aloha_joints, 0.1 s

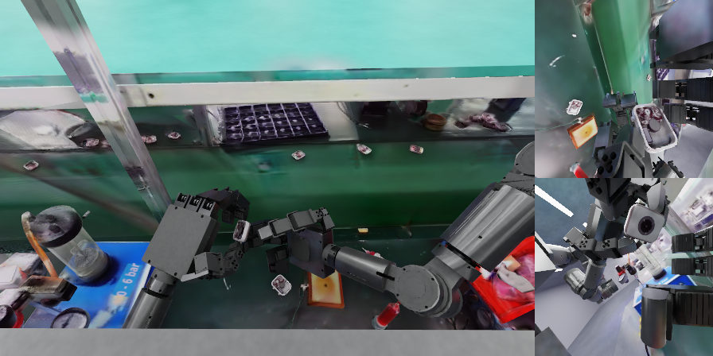R joints -23 82 125 105 -28 -64 57, 308 27 282, -23 90 38, -20 -42 88, 73, tips -59 -51 146, -80 -134 144, -56 -154 142, -6 -90 64. L joints -77 -77 -29 127 103 -36 83, 317 67 301, 21 -58 -79, 98 7 21, 32, tips -56 87 124, -65 137 125, -32 136 121, -11 105 32. Torso joints 88. Base. Camera 59 2 755, 66 1 -75, 0 -100 0
[-1.342, -1.345, -0.499, 2.219, 1.798, -0.635, 1.457, 0.25, -0.056, 0.087, 0.124, -0.065, 0.137, 0.125, -0.032, 0.136, 0.121, -0.011, 0.105, 0.032, -0.407, 1.430, 2.178, 1.828, -0.494, -1.113, 0.997, 0.59, -0.059, -0.051, 0.146, -0.080, -0.134, 0.144, -0.056, -0.154, 0.142, -0.006, -0.090, 0.064, 0.088, 0.000, 0.000, 0.000]

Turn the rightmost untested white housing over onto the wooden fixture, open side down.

[-1.354, -1.345, -0.488, 2.216, 1.798, -0.650, 1.457, 0.24, -0.056, 0.087, 0.124, -0.065, 0.136, 0.125, -0.032, 0.135, 0.121, -0.011, 0.105, 0.032, -0.406, 1.435, 2.181, 1.827, -0.488, -1.113, 0.995, 0.61, -0.059, -0.051, 0.145, -0.079, -0.133, 0.144, -0.056, -0.154, 0.142, -0.006, -0.090, 0.064, 0.088, 0.000, 0.000, 0.000]
